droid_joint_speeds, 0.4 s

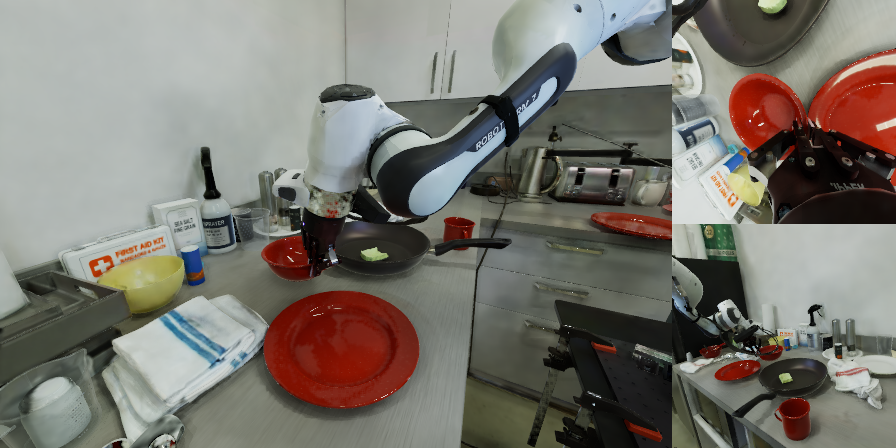R joints 7 29 13 -100 -36 139 -17, 698 184 86, 32 -18 -93, -81 46 -37, 8. Camera 419 585 356, 46 -82 -34, -87 -48 -1

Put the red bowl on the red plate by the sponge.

[0.09, -0.22, 0.04, -0.29, -0.03, 0.02, 0.20, 1.00]
